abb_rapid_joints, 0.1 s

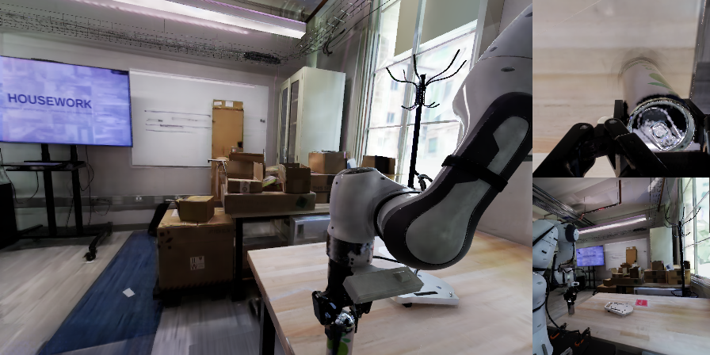R joints -18 19 44 -142 -32 153 51, 402 233 106, -1 0 -100, 0 100 0, 54. Camera 68 525 488, 94 -31 -15, -31 -95 4
MoveAbsJ [-18.3,19.2,44.2,-142.2,-32.4,152.5,51.1], vmax, fine, tool0;
g_MoveTo 54.4;

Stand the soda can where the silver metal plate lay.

MoveAbsJ [-22.7,16.1,49.5,-140.5,-25.8,148.5,45.5], vmax, fine, tool0;
g_MoveTo 14.3;
